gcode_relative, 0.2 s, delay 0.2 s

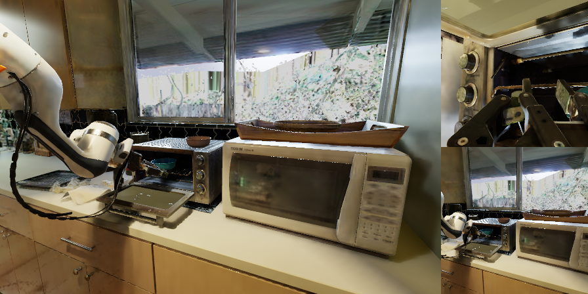R 703 51 153, 74 -45 -50, 52 85 0, 34. Camera 128 -546 411, 86 48 -18, 49 -87 0

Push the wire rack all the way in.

G91 G1 X0.9 Y0.2 Z-0.1 A0.0 B0.0 C0.0 S34.1
